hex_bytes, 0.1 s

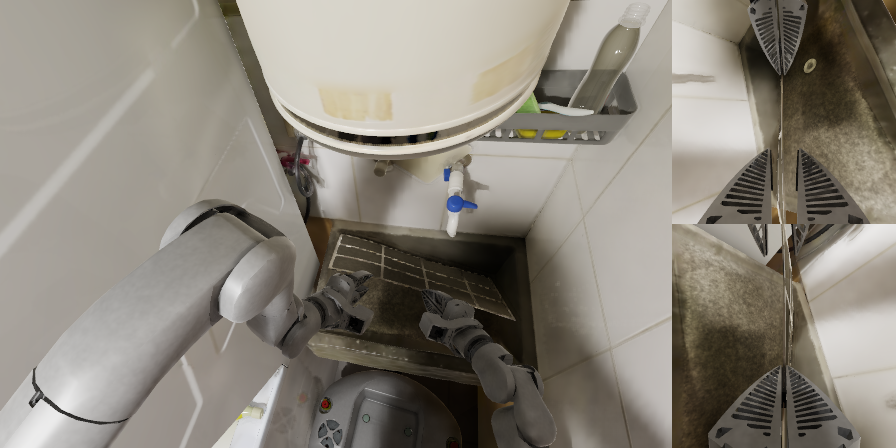R 122 911 359, -28 59 76, 36 -67 65, 2. L -39 850 376, 41 71 58, -36 71 -61, 33. Camera 978, -11 83 55, 99 14 0

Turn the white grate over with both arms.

800800800800800800FEE8017EA87F8267EB811B90
